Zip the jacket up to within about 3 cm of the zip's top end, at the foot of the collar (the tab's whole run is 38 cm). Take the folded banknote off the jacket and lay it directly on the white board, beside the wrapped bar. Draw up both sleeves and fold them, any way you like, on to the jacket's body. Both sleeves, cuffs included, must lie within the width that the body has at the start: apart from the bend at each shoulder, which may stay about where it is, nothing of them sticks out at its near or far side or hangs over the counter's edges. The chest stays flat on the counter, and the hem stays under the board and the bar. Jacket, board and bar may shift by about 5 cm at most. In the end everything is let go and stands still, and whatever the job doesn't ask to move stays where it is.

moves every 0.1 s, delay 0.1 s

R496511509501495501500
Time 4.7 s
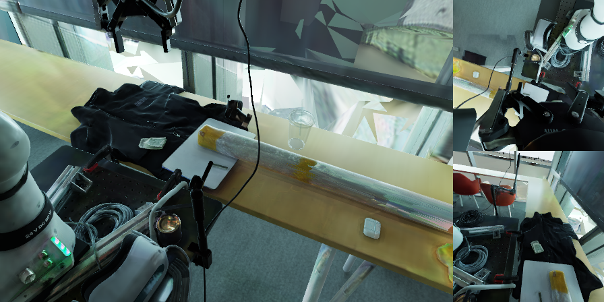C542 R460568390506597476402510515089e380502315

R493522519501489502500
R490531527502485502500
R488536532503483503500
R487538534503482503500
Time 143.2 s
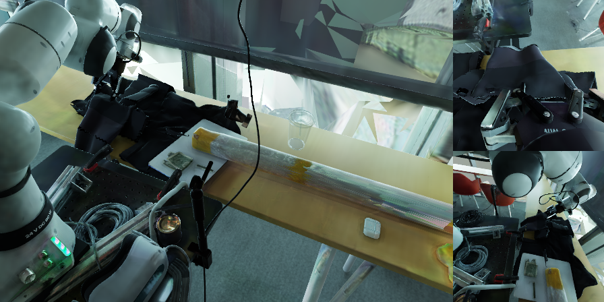C542 R384665501467576443414502551078e407575428

R506503500
R504502498
R503501497
R503501496
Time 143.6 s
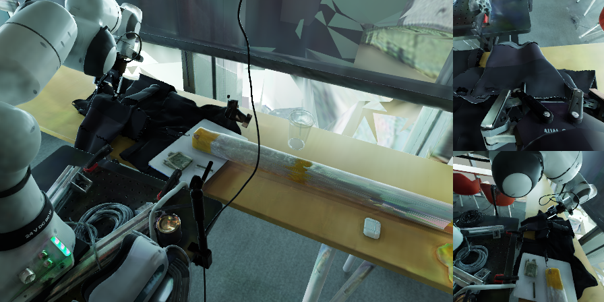C542 R385666502468577445415501552078e407575428

R503500496
R503500496
R503500495
R503500495
R503500495
R503500495
R503500495
R503500495
R503500495499498500514
R503500495499498500511
R502500495499498500511
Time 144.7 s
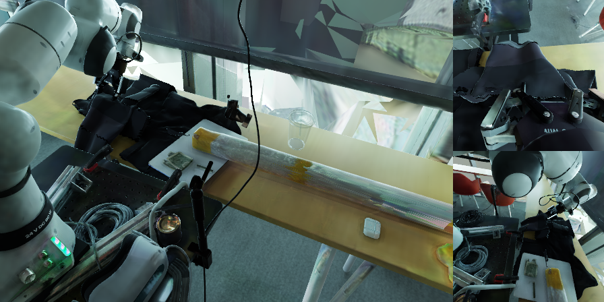C542 R385666502468577445414501552080e407575428

R500499494498499501507
R496497494498500502500
R496497493497500502500
R496497493497500502500
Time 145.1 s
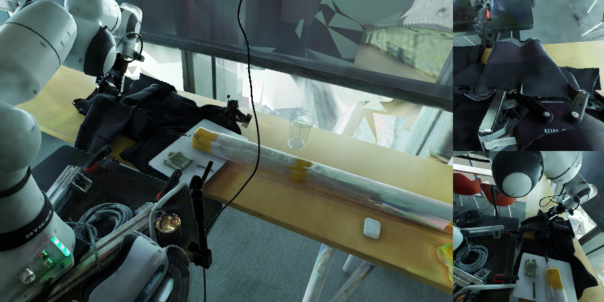C542 R386667502470578446414502550089e407575428

R496497493497500502500
R496497494498500502500
R496497495
R496497495
R500482504502500500500
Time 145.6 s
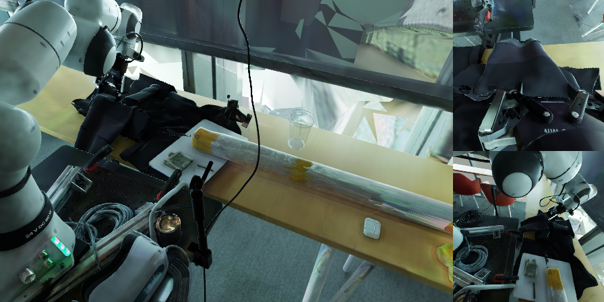C542 R386667502470578445413502550089e407574428

R505467514505500498500
R506455517510500496500
R507446518514500494500
R500453504516500493500
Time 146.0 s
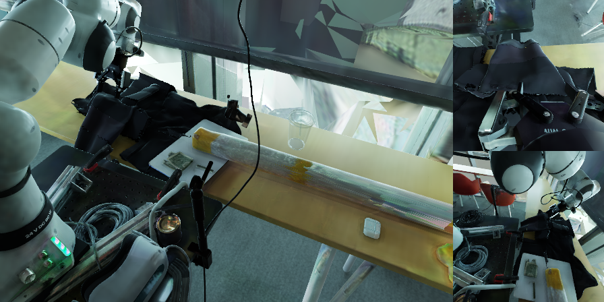C542 R387661504471580448413501550089e408570427

R495466494513500493500
R485475474514499493500
R478483464514499493500
R473484456517499492500
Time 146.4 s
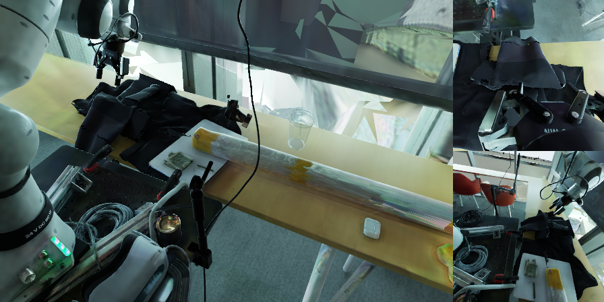C542 R389650506476589461413498549089e412546420

R469484444517498491500
R468489435514498490500
R472500436507498492495
R472513435508497492495
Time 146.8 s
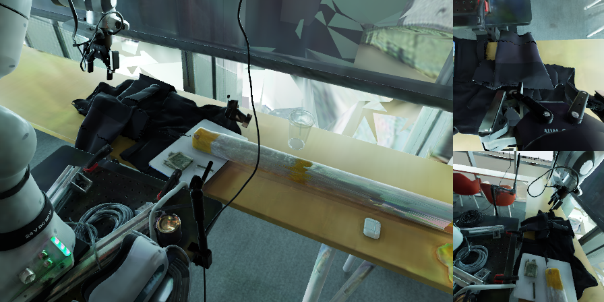C542 R384644496483595473412498548088e411526410

R474514450515497492495
R475507464518497492500
R475507467519497491493
R474508469519496491493
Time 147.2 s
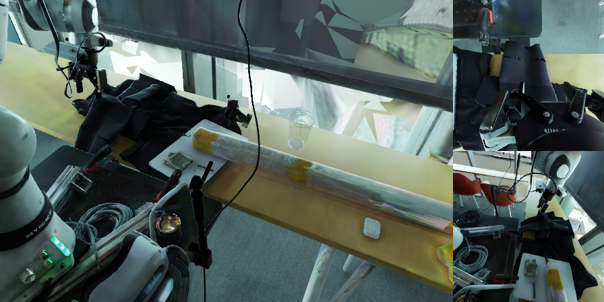C542 R380652481491598481410500544082e407516401

R473512470520496491495
R475506481516497494500
R474507482516497494493
R474508484517496494492
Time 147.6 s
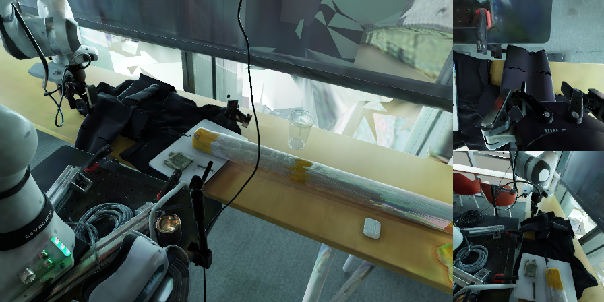C542 R377659471500600492409503541075e403511397

R473511483518496494494
R472507487515496496500
R471504489514497498493
R472501494513497498493
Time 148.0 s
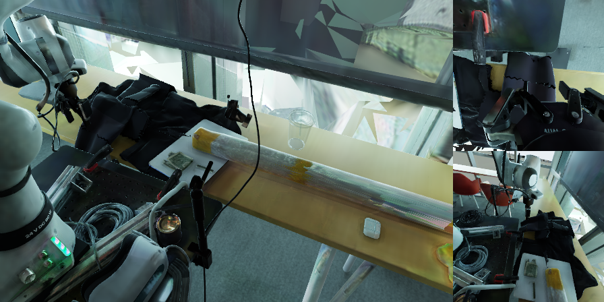C542 R375665463508600502408507538068e397510396

R472500496513497499494
R471499496512497500500
R471498498510498501500
R472496499509498502500
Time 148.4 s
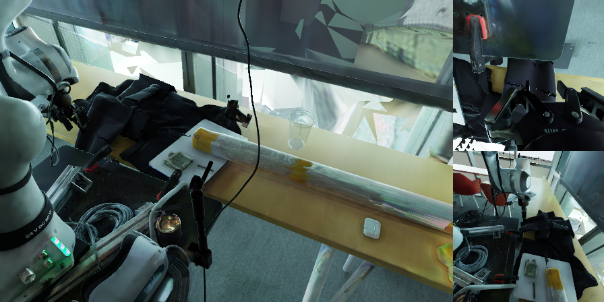C542 R374668460513599509407509536061e393510396

R472496501508498503500
R472496501508498503500
R472497501507497504500
R471498500507497504500
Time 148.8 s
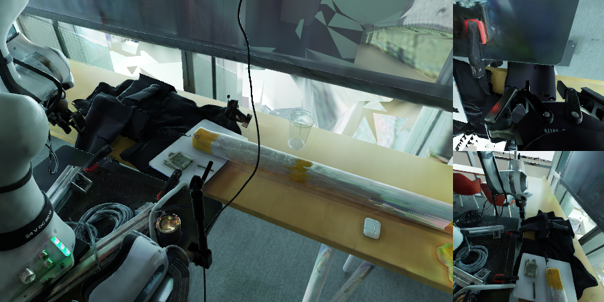C542 R374669458516598514407510536062e389511396

R471497501505498504500e484501498
R472497503504498505500
R472496504504498505500
R472496505503498506500
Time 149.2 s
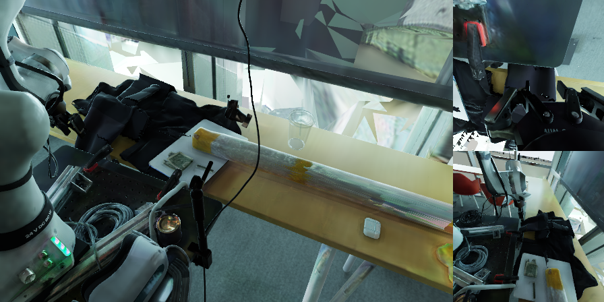C542 R373670457517597516407511535062e387511395

R473496504503498506500
R473496504503498506500
R477497503502499504500
R485498503502499503500
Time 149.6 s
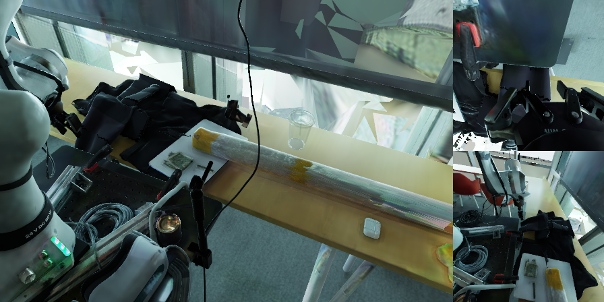C542 R368669457513597518406506535062e385511395

R492499503
R498499503
R501500503
R502500503
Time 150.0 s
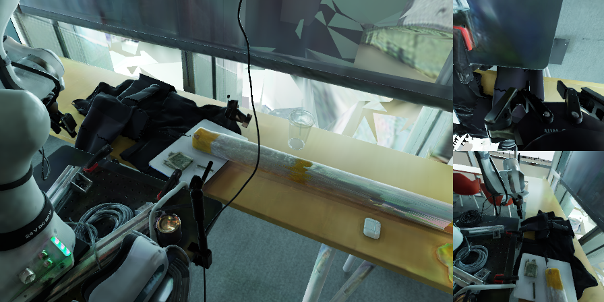C542 R366669458512597519406504534062e385511395

R502500502
R501501501
hold
hold
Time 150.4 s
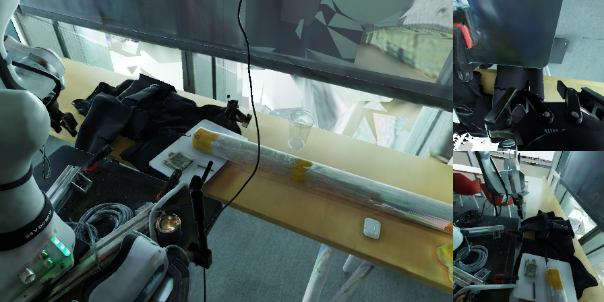C542 R366668458512597520406504534062e384511395

hold
R502511502
R504521504
R505529506
R504534507
R502534508
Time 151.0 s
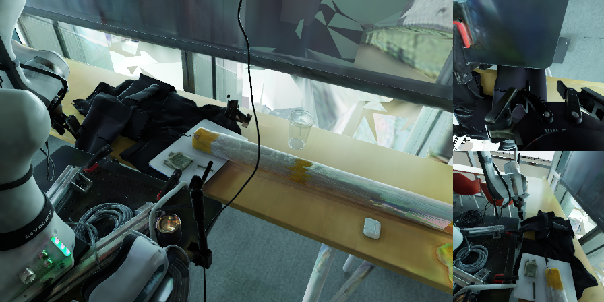C542 R369673459512597520406504534062e383514399

R500531508
R498527508
R498523507
R498519506
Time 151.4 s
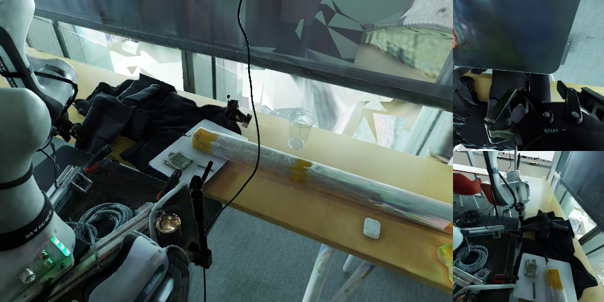C542 R370681460512597519406505534062e380520404

R498514505
R498512504
R498511504
R498511503
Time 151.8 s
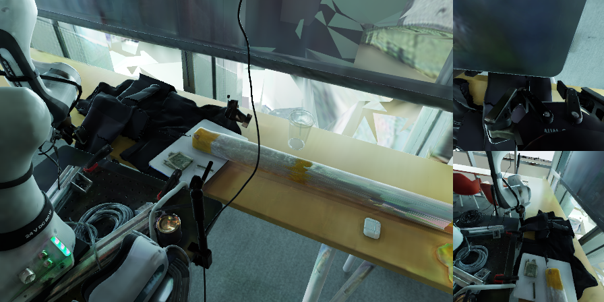C542 R370684461512597519406505534062e378523407

R498512503
R498511503
R497508502
R497506502
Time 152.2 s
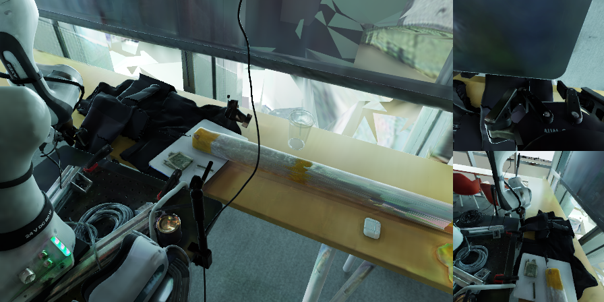C542 R370686461512597519406505534062e377525408

R497504501
R497502501
R497502501
R498502501
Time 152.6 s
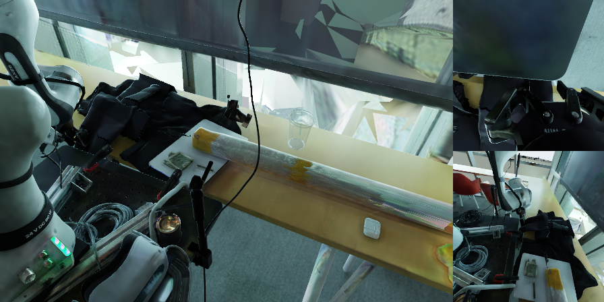C542 R370687462512597519406504534062e376526409

R498502500
R499501500
hold
hold
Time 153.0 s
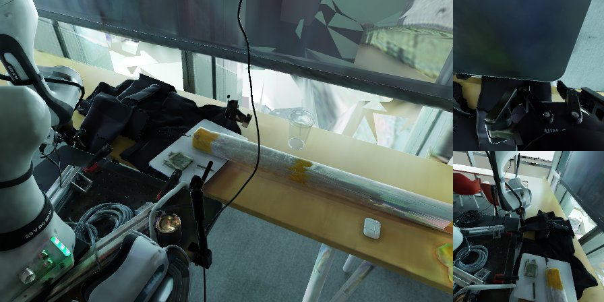C542 R369688462512597519406504534062e375527409

R501499500500500500460
R501499500500500500460
R501499500500500500460
R500500500500500500460
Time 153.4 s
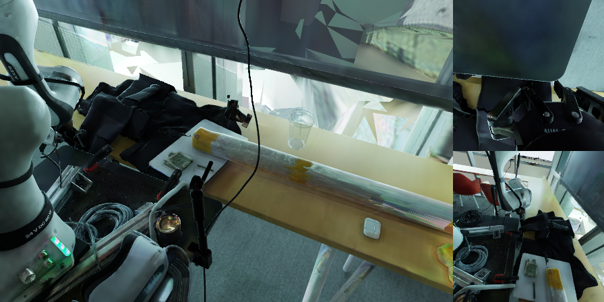C542 R370688462512597519406505534041e375527409

R498499501500499500460
R498499500500499500466
R498499500500499500467
R498499500500500500467
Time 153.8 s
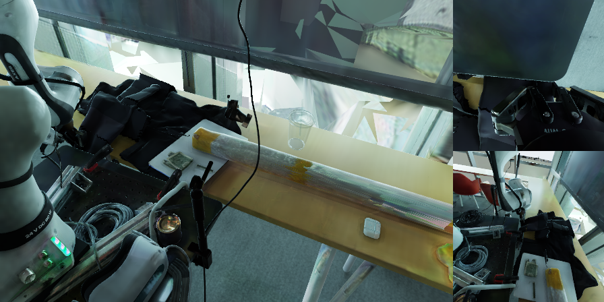C542 R370688462512597519406505534033e375527409

R498499500
R498499500
R498499500
R498499500
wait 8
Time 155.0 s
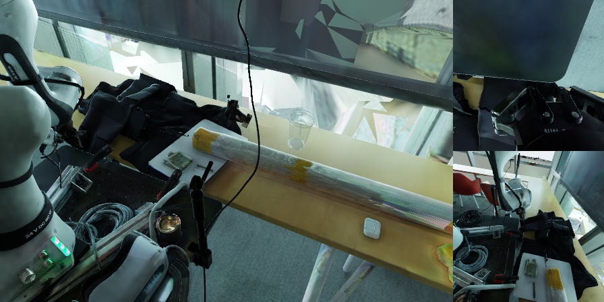C542 R370688462512597519406505534033e375527409

hold
hold
hold
hold
hold
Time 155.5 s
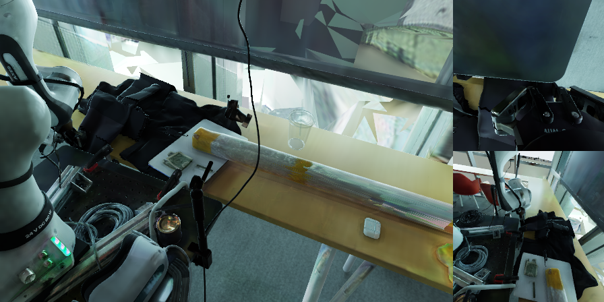C542 R369688462512597519406505535033e375527409

hold
hold
hold
hold
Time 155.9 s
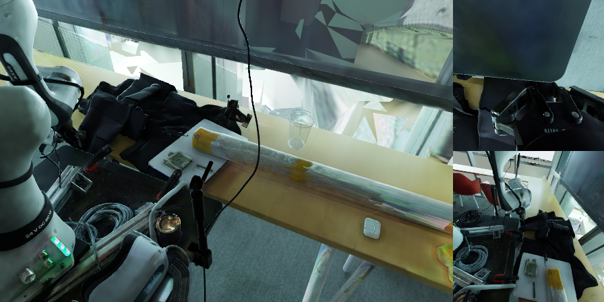C542 R369688462512597519406505535033e375527409

hold
hold
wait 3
R498490500
R497479500
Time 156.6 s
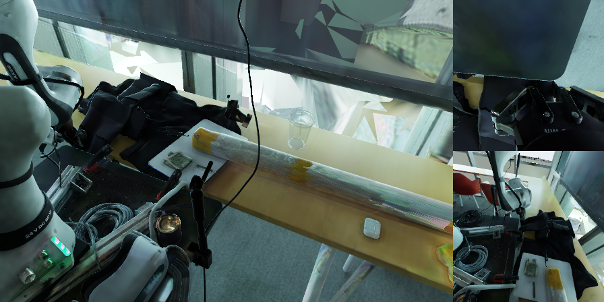C542 R370687462512597519406505535033e376526409

R496468500
R495460500
R495454499
R495452497499500500490
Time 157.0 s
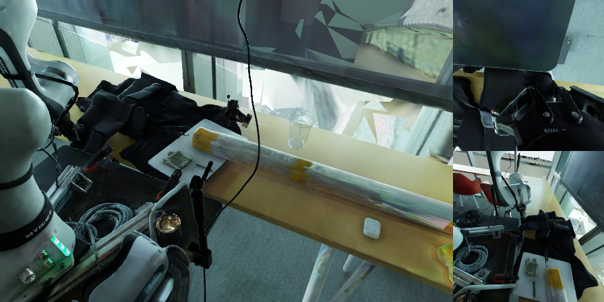C542 R369681463512597519407504535033e381521405

R493449494
R492446491498499501490
R492446490
R494446492498499501490
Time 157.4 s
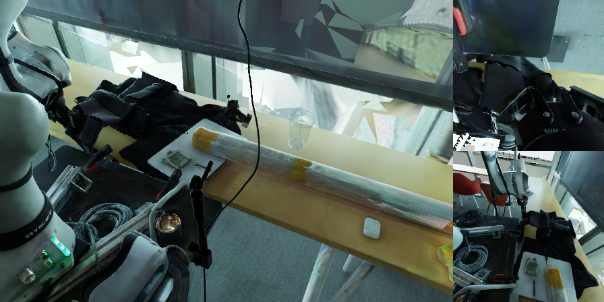C542 R368667464512598518407505536033e388511396

R495448493
R495449494498499502490
R496452494
R496453494498499502490
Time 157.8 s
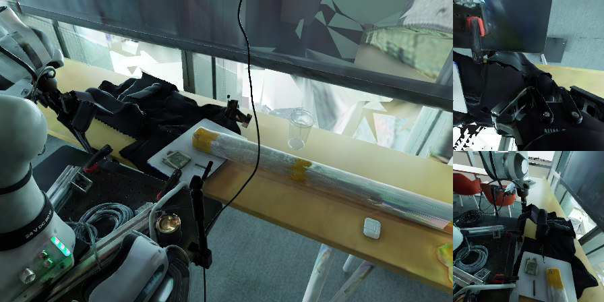C542 R367650463510598515407504536033e391502382

R496454494
R496455494498499502490
R496455494
R496456494498499502490
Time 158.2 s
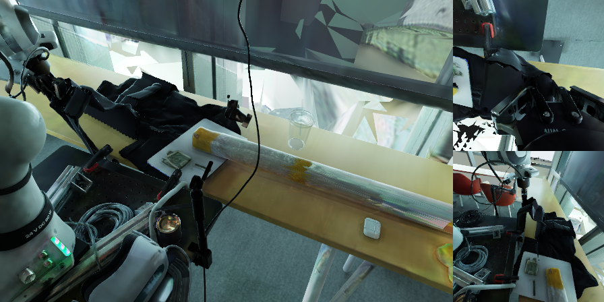C542 R367637462508599513407503536033e390498370

R497469495
R497481496
R497493497
R497499497
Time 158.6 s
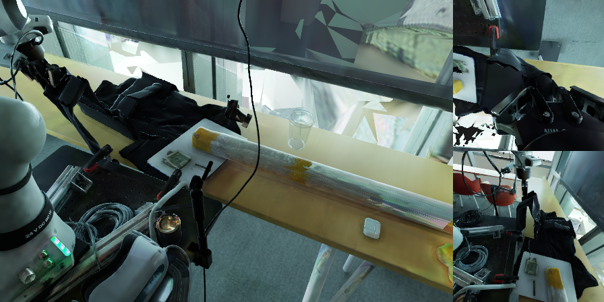C542 R367629461507599513406503535033e389496362

R497500498
R497500498
R498500498
R498500498
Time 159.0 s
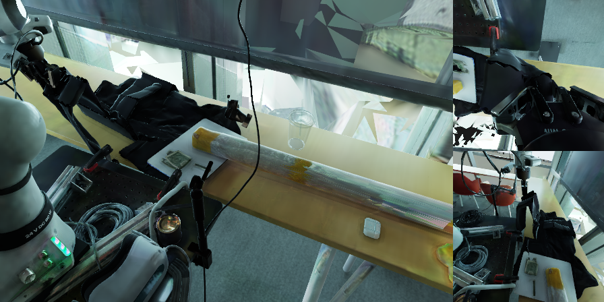C542 R366629461507599512406502535033e389496362

R498500499
hold
hold
hold
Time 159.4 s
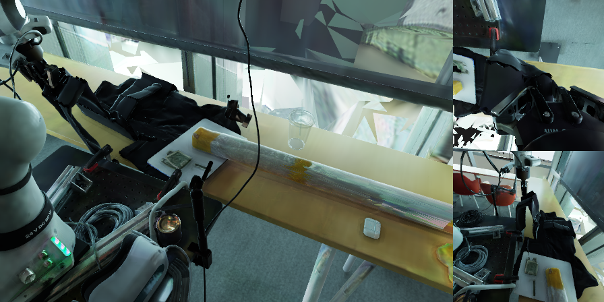C542 R366630460507599512406503535033e389496362

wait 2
R502513503499500501490
R503527504497500502490
R504541506496500503490
R505552508494500504490
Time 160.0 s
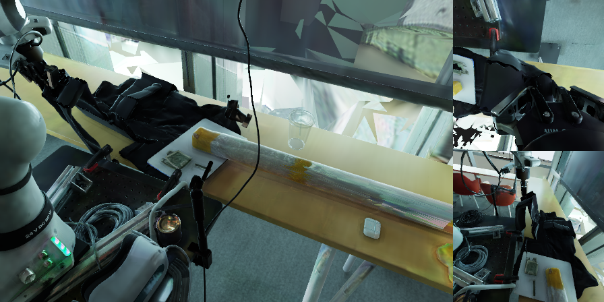C542 R366632460506599510406502534033e390497365

R508554512492500505490
R511552517490500506490
R515543523486500510490
R518536527482500512490
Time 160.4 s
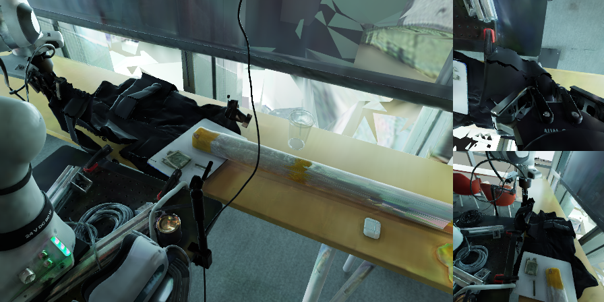C542 R367642462502600504406501534033e391499375

R521530531480500514490
R522526533478501515490
R522527533478501515490
R522528533477501515490
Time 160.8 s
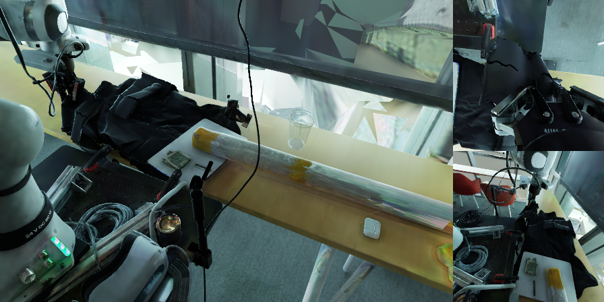C542 R373647470488598483406495534033e397507391

R521530532478501515490
R519530529480501513490
R516530526483501512490
R512526519488501509490
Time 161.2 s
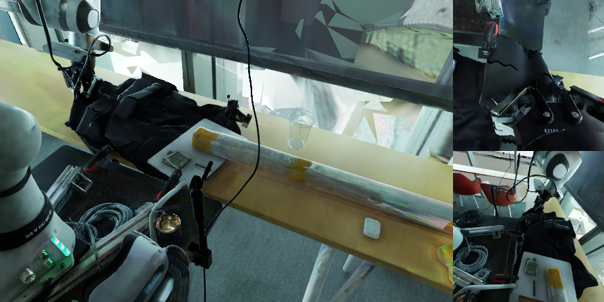C542 R378651478477591465407490535033e403518404

R510524516490502507490
R508521513492502505490
R507519512493502505490
R507519512494502504490
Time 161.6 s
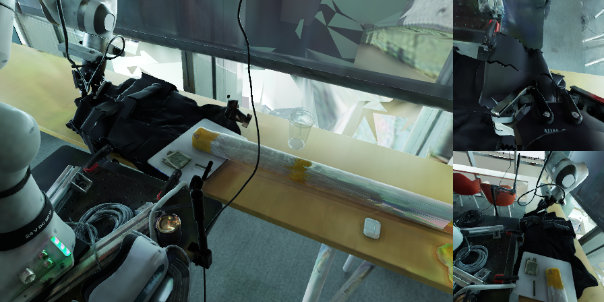C542 R380654481472586458407488536033e407527411

R507519512495502504490
R507520512495502504490
R507520511495502504490
R506518510496502503490
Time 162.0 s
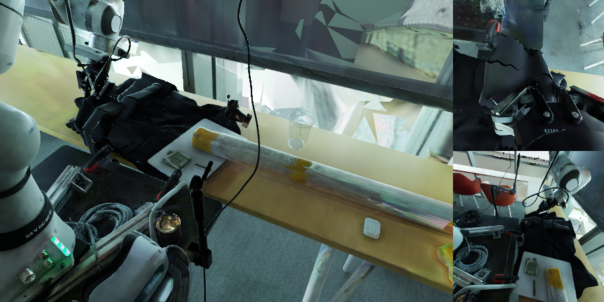C542 R381655482470584454408487536033e408531414

R505517508498502502490
R504515507
R504513505
R503512505
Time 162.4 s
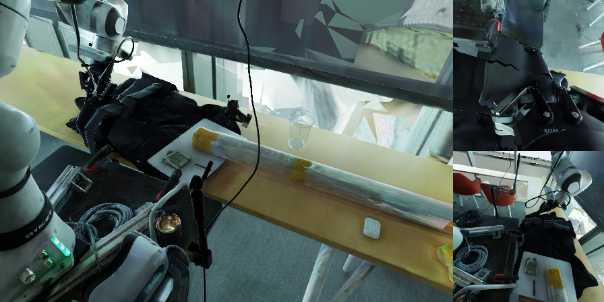C542 R382657483469582452408486536033e409534416

R503512505
R503512504
R503510503
R502506502
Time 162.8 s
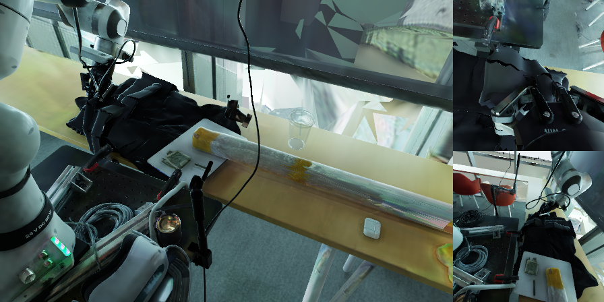C542 R382659484468582452408486537033e410536417

R502502501
hold
R501498500
R501498499
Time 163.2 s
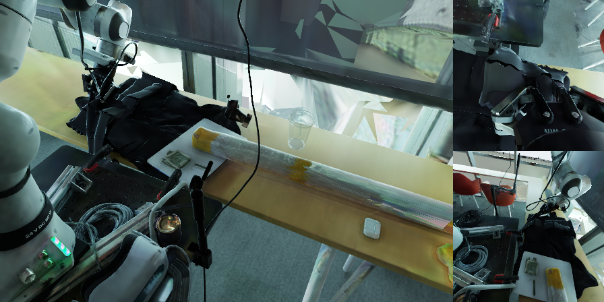C542 R382660485467582452409485538033e410537417

hold
hold
hold
hold
